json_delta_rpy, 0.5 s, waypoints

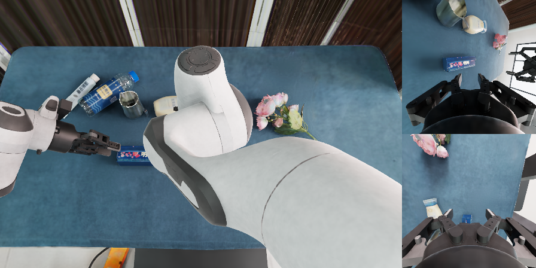R 490 -23 176, 0 0 -100, -100 -4 0, 85. L 473 222 140, 3 -71 -70, 1 -70 71, 44. Camera 205 -29 864, 40 0 -92, 1 -100 0

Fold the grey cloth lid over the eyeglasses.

{"right": {"position": {"x": 0.0, "y": -0.1, "z": -0.2}}, "left": {"position": {"x": -25.6, "y": 18.1, "z": 40.1}, "rotation": {"roll": 0.4, "pitch": 0.6, "yaw": 0.8}, "grip": 1.00}}
